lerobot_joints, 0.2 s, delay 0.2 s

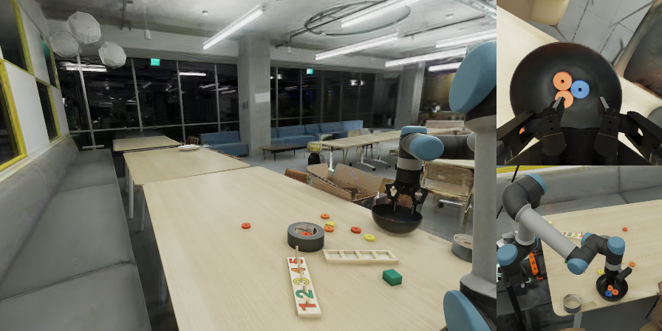R joints -243 -74 100 -116 -90 17, 375 -448 90, 0 1 -100, -99 -17 0, 46. Camera 195 563 477, 68 -69 -24, -72 -70 -3
{"j1.pos": -243.4, "j2.pos": -73.6, "j3.pos": 100.0, "j4.pos": -115.8, "j5.pos": -89.9, "j6.pos": 16.8, "grip.pos": 54}

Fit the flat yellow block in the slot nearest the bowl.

{"j1.pos": -243.4, "j2.pos": -74.0, "j3.pos": 99.8, "j4.pos": -115.5, "j5.pos": -89.9, "j6.pos": 16.8, "grip.pos": 54}
